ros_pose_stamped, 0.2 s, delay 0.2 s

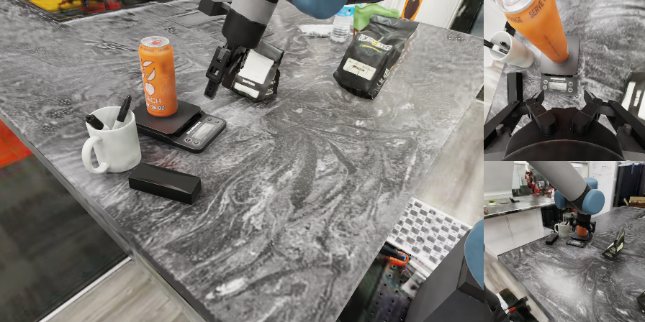R 585 -9 100, 22 26 -94, 27 -94 -20, 85. Camera 207 454 416, 42 -64 -65, -80 -59 6
pose: {position: {x: 0.5851, y: -0.0092, z: 0.0996}, orientation: {x: -0.977, y: -0.122, z: -0.128, w: 0.119}}
gripper: {position: 0.0849}

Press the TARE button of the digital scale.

pose: {position: {x: 0.5836, y: -0.0074, z: 0.0986}, orientation: {x: -0.977, y: -0.122, z: -0.127, w: 0.120}}
gripper: {position: 0.0850}
